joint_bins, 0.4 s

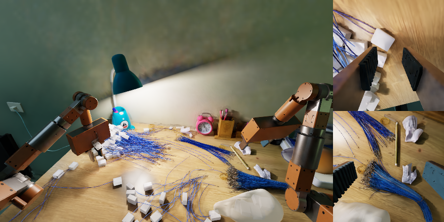R joints 157 -82 -83 -92 7 139 -15, 547 -347 158, 37 7 -93, 18 -98 -1, 88. L joints -147 -80 128 -77 -42 118 87, 595 321 55, 1 0 -100, -81 58 0, 32. Torso joints 0. Base. Camera 51 3 574, 88 0 -47, 0 -100 0

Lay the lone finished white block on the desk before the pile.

128 128 128 128 128 128 128 255 130 119 121 130 138 132 83 92 128 128 128 128
